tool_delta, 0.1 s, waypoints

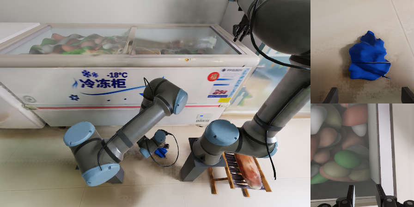R 545 290 850, 6 97 22, 100 -7 2, 33. L 56 1019 450, 7 97 23, 96 0 -28, 88. Camera 1220, 1 73 68, 100 -1 0

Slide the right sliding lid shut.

R482485460508505502554 L500500500500500500501
